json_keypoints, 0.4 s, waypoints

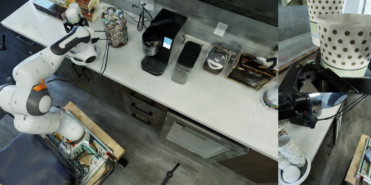R 485 412 422, 42 90 10, -91 42 -1, 76. Camera 36 -515 1198, 36 30 -89, 65 -76 1
{"arm": {"points": [433.9, 303.5, 410.2, 527.9, 391.3, 422.3, 441.3, 431.9, 421.6]}}

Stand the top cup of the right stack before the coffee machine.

{"arm": {"points": [433.9, 304.8, 429.1, 527.6, 392.9, 441.0, 440.9, 433.2, 441.6]}}
